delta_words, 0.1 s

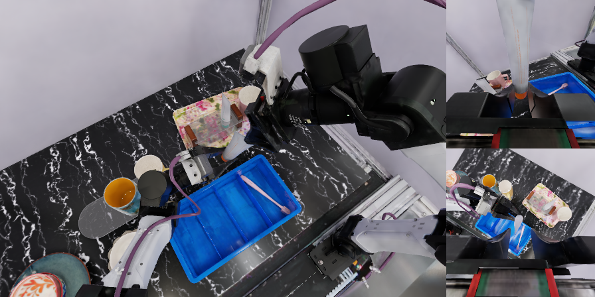R 60 406 234, -72 63 29, 41 4 91, 48. L 17 552 240, 90 -13 42, 44 24 -87, 28. Camera 757, 0 91 42, 100 0 0

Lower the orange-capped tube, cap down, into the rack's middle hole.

R tipaway 0 open 1 L left 8 down 14 away 8 tipnear 3 ccw 2 close 28
